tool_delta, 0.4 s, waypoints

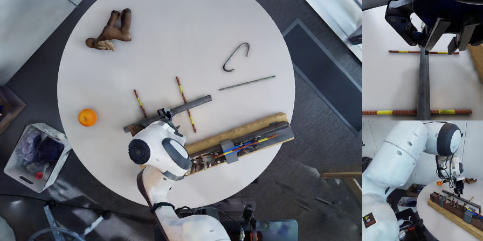R -39 1008 -135, 24 96 11, 36 1 -93, 47. Camera 1100, -1 99 -13, 100 1 0

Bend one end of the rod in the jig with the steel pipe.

R471471530498501501499
